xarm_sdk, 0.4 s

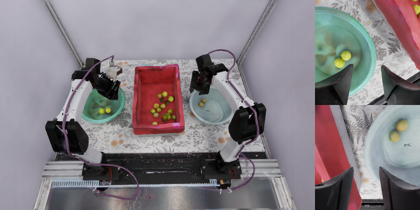R 371 -192 181, 42 5 -91, -18 -97 -14, 46. L 339 250 202, 38 -37 -85, -59 -80 8, 49. Camera -167 17 956, 50 0 -86, -1 -100 -1
right.set_servo_cartesian([370.9, -191.7, 180.8, -171.3, -23.4, -14.0])
right.set_gripper_position(454)
left.set_servo_cartesian([339.1, 250.2, 202.3, 174.4, -31.7, -33.6])
left.set_gripper_position(477)

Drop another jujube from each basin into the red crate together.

right.set_servo_cartesian([385.0, -234.8, 134.5, -176.0, -30.5, -16.1])
right.set_gripper_position(456)
left.set_servo_cartesian([342.4, 292.0, 137.7, 176.4, -27.9, -53.1])
left.set_gripper_position(480)
